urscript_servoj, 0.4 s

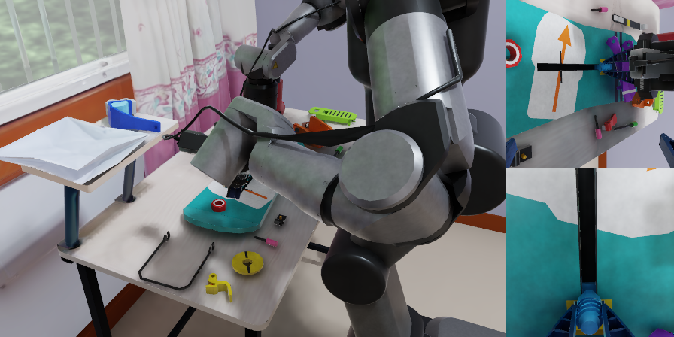R joints -68 -46 86 -93 113 -65 68, 336 -132 41, 0 0 -100, 100 4 0, 18. L joints 14 52 -7 -127 -92 -49 -110, 265 126 181, 34 -74 -58, 3 -60 80, 101. Camera -64 816 601, 35 -79 -50, -91 -41 0
servoj([-1.1811, -0.7991, 1.5004, -1.6312, 1.9670, -1.1297, 1.1921]) # right
rq_move(210) # right
servoj([0.2524, 0.9144, -0.1296, -2.2249, -1.6049, -0.8500, -1.9238]) # left
rq_move(0) # left

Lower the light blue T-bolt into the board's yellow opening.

servoj([-1.1854, -0.7761, 1.4980, -1.6241, 1.9703, -1.1340, 1.2105]) # right
rq_move(255) # right
